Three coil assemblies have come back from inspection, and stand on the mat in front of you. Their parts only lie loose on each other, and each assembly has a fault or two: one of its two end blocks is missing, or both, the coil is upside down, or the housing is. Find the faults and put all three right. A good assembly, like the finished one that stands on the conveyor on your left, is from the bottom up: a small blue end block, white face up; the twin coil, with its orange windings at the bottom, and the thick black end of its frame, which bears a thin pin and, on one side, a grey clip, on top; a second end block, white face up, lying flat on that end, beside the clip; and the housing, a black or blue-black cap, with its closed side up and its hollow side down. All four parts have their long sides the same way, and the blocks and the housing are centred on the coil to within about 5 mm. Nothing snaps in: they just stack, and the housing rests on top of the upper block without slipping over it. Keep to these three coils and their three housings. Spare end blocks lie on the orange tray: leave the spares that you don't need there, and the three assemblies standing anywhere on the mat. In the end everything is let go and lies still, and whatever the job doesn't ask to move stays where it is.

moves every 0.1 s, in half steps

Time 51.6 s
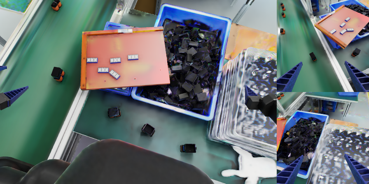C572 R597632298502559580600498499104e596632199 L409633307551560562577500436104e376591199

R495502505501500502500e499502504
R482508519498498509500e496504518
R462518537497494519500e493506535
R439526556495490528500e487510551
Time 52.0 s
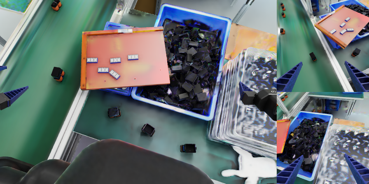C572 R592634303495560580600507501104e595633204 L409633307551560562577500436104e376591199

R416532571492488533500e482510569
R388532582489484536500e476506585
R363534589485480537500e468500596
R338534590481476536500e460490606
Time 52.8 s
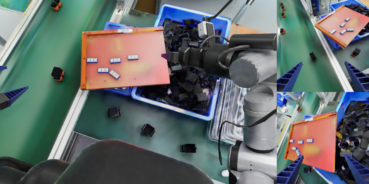C572 R528647332448569551585550519104e578626244 L409633307551560562577500436104e376591199

R317542519469478492500e419436599
R344546507472482481500e413428586
R376546503476488473500e410424572
R410546504481494468500e410422558
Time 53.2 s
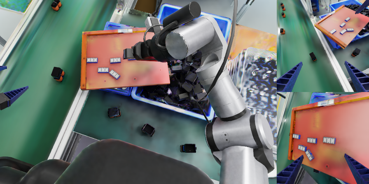C572 R498656334454583531589542520104e560612261 L409633307551560562577500436104e376591199

R442538507488500462500e411422545
R474528518495506460500e415426531
R497512526502508460500e422434519
R515500531507510463500e430444511
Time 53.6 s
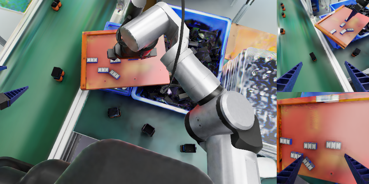C572 R493660337479593530597517515104e543598267 L409633307551560562577500436104e376591199

R520488534510512468500e441452504
R523484531512512474500e454464500
R519482526510508483500e466474499
R513488517506504490500e481484499
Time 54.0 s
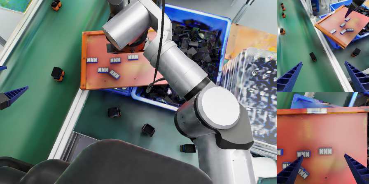C572 R496657343495593537600501509104e535591267 L409633307551560562577500436104e376591199

R506494507e489492499
hold
hold
hold
hold
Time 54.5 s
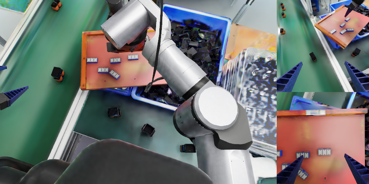C572 R497657343496593537600500509104e534591267 L409633307551560562577500436104e376591199

R501520498500502500460
R503540495500502500460
R505550495500500500467
R505544495500500500486
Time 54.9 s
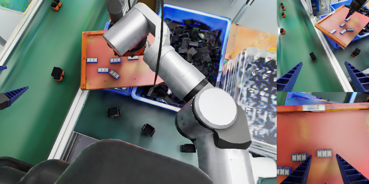C572 R497664343497593537600500508060e535594267 L409633307551560562577500436104e376591199

R503532497
R502522499
R500512500500500500467
R500506500499500498467
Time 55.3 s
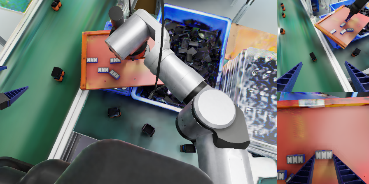C572 R497668342497593537600500508041e536596267 L409633307551560562577500436104e376591199

R500502500500500500479
R500502500500500500488
R502502499500500500488
R502502501500500500488
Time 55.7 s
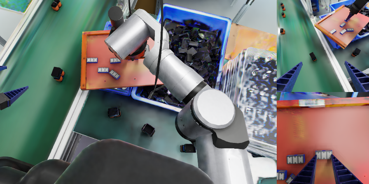C572 R497668342497593537600500508037e537596267 L409633307551560562577500436104e376591199

R509482489
R518460476
R533440454502502499490e589458501
R540432433e604452493
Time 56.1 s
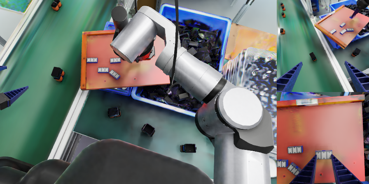C572 R503659336498593537600501505037e549591267 L409633307551560562577500436104e376591199

R552430426
R547430423500498500490
R546428425
R548428425500500500490
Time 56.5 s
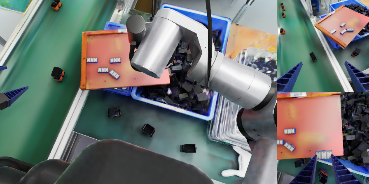C572 R515646320499593537600500504037e567583263 L409633307551560562577500436104e376591199

R540436435
R533444445
R517468471
R504488493
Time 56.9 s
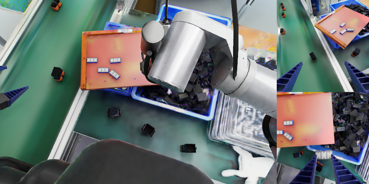C572 R520637312499593537600500504037e576579258 L409633307551560562577500436104e376591199

hold
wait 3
R508506498502502499490e507504496
R529530494502504499490e527520486
R560562486504506499490e552540471
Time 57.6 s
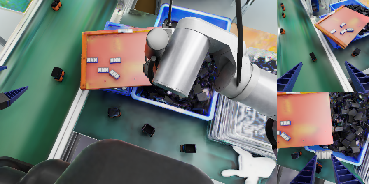C572 R524641311500592539600499502037e580582255 L409633307551560562577500436104e376591199

R582592467503508497490e570556454
R592612442501506496490e580566437
R589618416499504496490e582566420
R578616392e578558406
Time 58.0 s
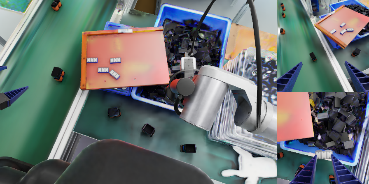C572 R543662300504591541600497498037e595593242 L409633307551560562577500436104e376591199

R559604374496500501490e568548399
R539586367493498504490e554536400
R518562377493496504490e539522415
R508542400495498504490e527512432
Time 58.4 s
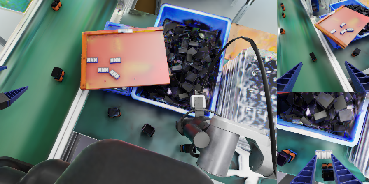C572 R550677276502592539600499498037e605600224 L409633307551560562577500436104e376591199

R502524437e516504458
R499510473e505502482
R498502494
hold
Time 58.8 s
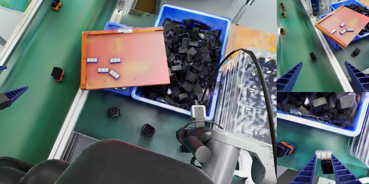C572 R551679270501593538600499499037e607601220 L409633307551560562577500436104e376591199

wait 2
R499530498
R499560498
R500554492
R501552496
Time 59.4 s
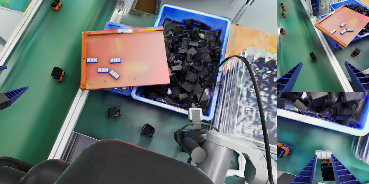C572 R550688271501592538600500499037e606606219 L409633307551560562577500436104e376591199

R500564500
R502576493
R502574493
R503572495
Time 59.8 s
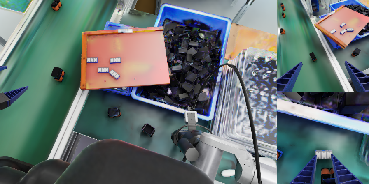C572 R550702271501592539600500499037e604614218 L409633307551560562577500436104e376591199

R503548495
R503526495
R502510499498498501520
R501506498498498501520
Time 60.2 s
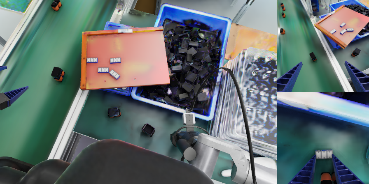C572 R550706270500593538600500499041e603616218 L409633307551560562577500436104e376591199

R504502501500500500514
R504500501
hold
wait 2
R503476495
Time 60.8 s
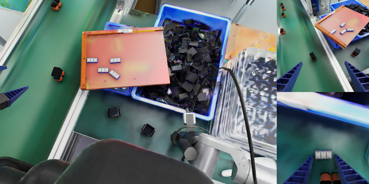C572 R551706270500593537600500499055e603615218 L409633307551560562577500436104e376591199

R502452493498500501500
R504428470492500500516
R512418445484500500516
R513428441484498502509
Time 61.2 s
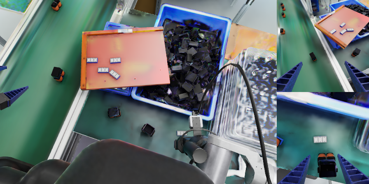C572 R553693261500596528600500498070e607606216 L409633307551560562577500436104e376591199

R513442449488498501500
R504470470492498500500
R498488494
R497498503
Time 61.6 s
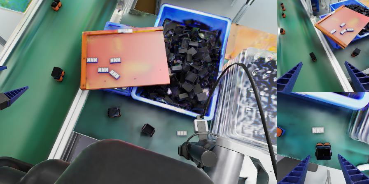C572 R554688256500597523600500499070e609600214 L409633307551560562577500436104e376591199

hold
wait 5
R501530498502500499500
R501560498
R498556486
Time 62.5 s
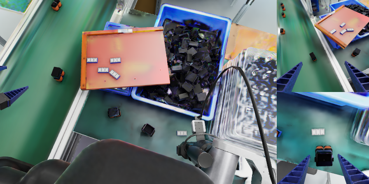C572 R554694256500597525600500499070e608604214 L409633307551560562577500436104e376591199

R499554490500502500500
R500560494
R501546487
R502526491
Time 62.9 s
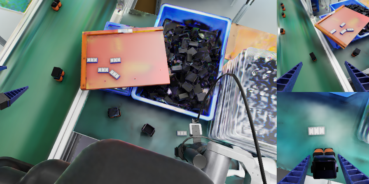C572 R554703256500597526600500499070e607610213 L409633307551560562577500436104e376591199

R499518498
R499514496500500500472
R499506496500500500472
R500502494500500500483
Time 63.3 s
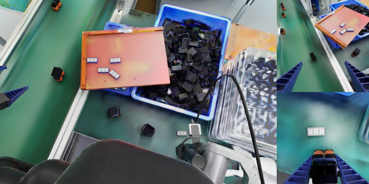C572 R554705256501596526600500499055e606611213 L409633307551560562577500436104e376591199

R498502494500500500488
R498502494498500501488
R499502496498500501488
R497486505
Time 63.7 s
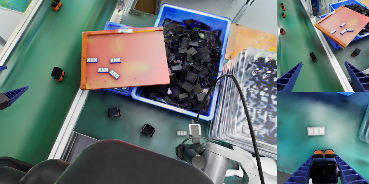C572 R554705255501597526600500499055e606611213 L409633307551560562577500436104e376591199

R495470514
R493460535
R492462548
R493476535
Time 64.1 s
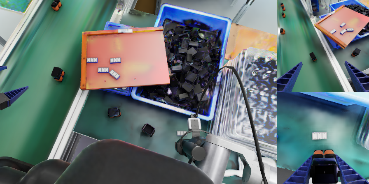C572 R552699260500597525600500499055e606609217 L409633307551560562577500436104e376591199

R498490517
R501498504
R501498504
R501498504
R501498504
R501498504
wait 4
R496500518
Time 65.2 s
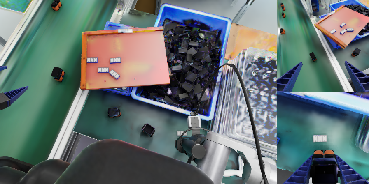C572 R552698261500597526600500499055e606608217 L409633307551560562577500436104e376591199

R493500535
R489500544
R491500544500498500490
R494512533
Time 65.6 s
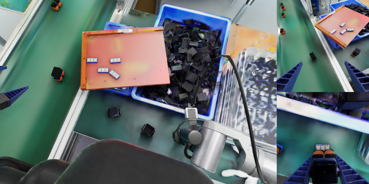C572 R551698270500597525600500500055e603610223 L409633307551560562577500436104e376591199

R497524526
R496524509
R499520498
R499512496500500500515
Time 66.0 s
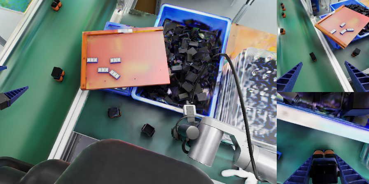C572 R550702272500597526600500500056e602612225 L409633307551560562577500436104e376591199

R499506496500500500515
R499502496500500500511
R499502496
R498502494
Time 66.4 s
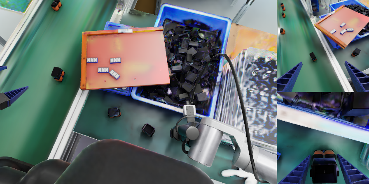C572 R550702272500596526600500500068e602613224 L409633307551560562577500436104e376591199

R498502494
R499502496
R499486498
R500470500
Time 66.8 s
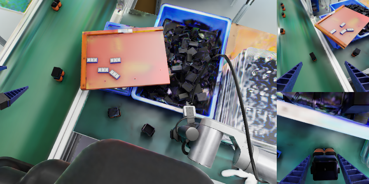C572 R550701271500597526600500500068e602611224 L409633307551560562577500436104e376591199

R501444504
R499426504
R499430502
R498442501
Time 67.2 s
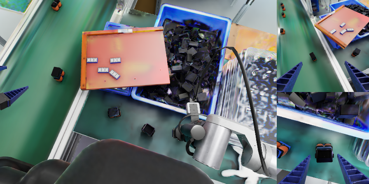C572 R550690271500597526600500500068e604606225 L409633307551560562577500436104e376591199

R498468501
R499488504
hold
hold
R501518502500500500491
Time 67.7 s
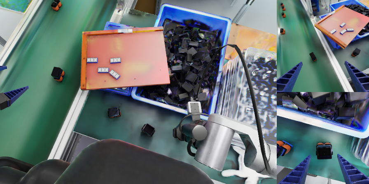C572 R550686271500596526600500500067e604604225 L409633307551560562577500436104e376591199

R503536503500500500491
R502538499498500501495
R501526498
R500512500500500500469
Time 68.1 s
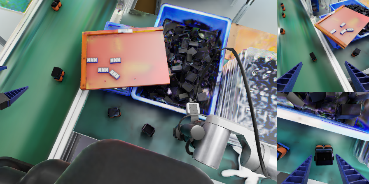C572 R550692272500597526600500500054e604607225 L409633307551560562577500436104e376591199

R499504498500500500469
R500502500500500500481
R500502500500500500488
R500502500500500500488
R500502500500500500488
R496478501
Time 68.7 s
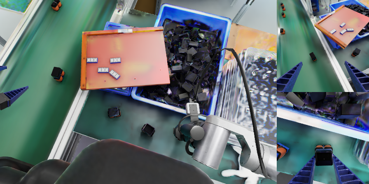C572 R550692271500597526600500500042e604606225 L409633307551560562577500436104e376591199

R492454502499502504490
R463432523503504518490
R440428537505506528490
R425426545507506533490
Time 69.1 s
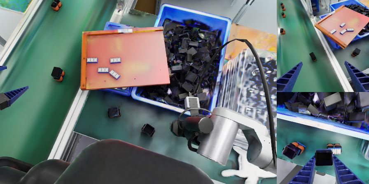C572 R541680275487596526599515497042e604602226 L409633307551560562577500436104e376591199

R428428547505508534490
R426430547503508534490
R424430548506508536490
R423430546506508536490
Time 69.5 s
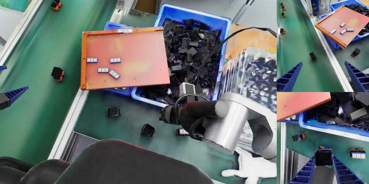C572 R525666283465589530592539492042e603601228 L409633307551560562577500436104e376591199

R425430543503508534490
R434440539504506530490
R445448534505506526490
R470472519502504514490
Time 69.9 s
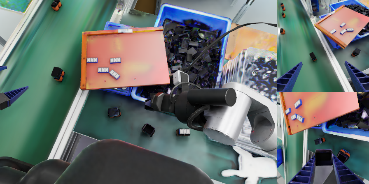C572 R513656289450580533582556489042e601602231 L409633307551560562577500436104e376591199

R491490506
hold
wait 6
L502504499e500504500
L508512500499502496500e499516504
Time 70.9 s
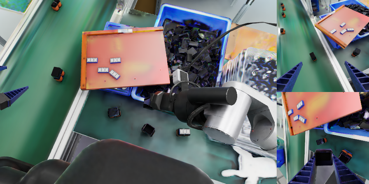C572 R512655290449579533581557489042e601603232 L409634307551560562577500436104e376593199

L523526500498504492500e496536509
L534540501497506490500e496554516
L552548502496510486500e498568523
L571556503495516483500e499578535
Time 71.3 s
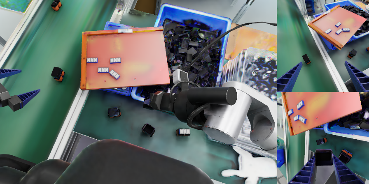C572 R512655290449579533581557489042e601603232 L417642307559557557573493432104e376603203

L590558504495520483500e502588545
L607560506493524483500e509594556
L629554502496530485500e516596568
L645550500498534486500e525594578
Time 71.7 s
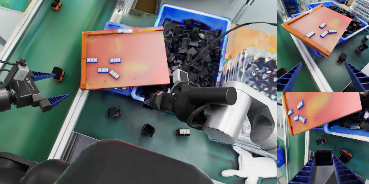C572 R512655290449579533581557489042e601603232 L440654308574552543558484420104e378622215

L658540494499538488500e532588587
L666530486499542490500e539580597
L666520478503546495500e546570601
L659514469506546500500e553558604
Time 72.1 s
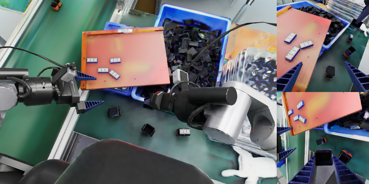C572 R512655290449579533581557489042e601603232 L472661305585548520532482407104e386637234

L649506462509546504500e556546601
L637502456512544505500e559532596
L621500457514540507500e558522590
L600500456515536508500e554512578
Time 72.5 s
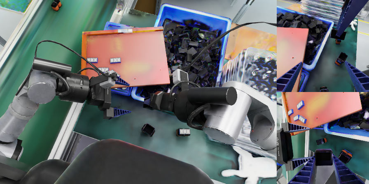C572 R512655290449579533581557489042e601603232 L498662296586552499504492400104e397643252

L581500461513532509500e548504570
L562500469513526509500e540500555
L542502478510518508500e531498539
L525500485505510505500e518500522
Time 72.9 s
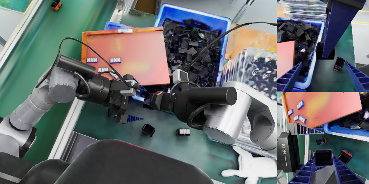C572 R512655290449579533581557489042e601603232 L509662291582557490488499401104e405644262

L509502494e506500509
hold
hold
hold
hold
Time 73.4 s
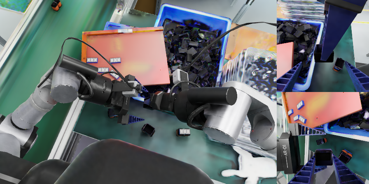C572 R512655290449579533581557489042e601603232 L510662290581557489487500401104e405644263

L512484497500500500460
L524466496500500500460
L528460495502502499467
L524468496502502499486
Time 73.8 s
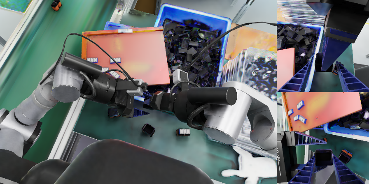C572 R512655290449579533581557489042e601603232 L514656290581558489487499401060e408643267

L512484497502502499460
L504494499502502499463
L500500500500500500477
L500500500500500500489
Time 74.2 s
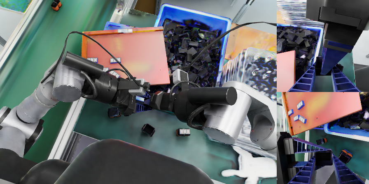C572 R512655290449579534581557489042e601603232 L515655289581557489487500401034e410642268

L500500500500500500489
L500500500500500500489
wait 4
R500500500500500500521
R500500500500500500521
R501500502500500500515
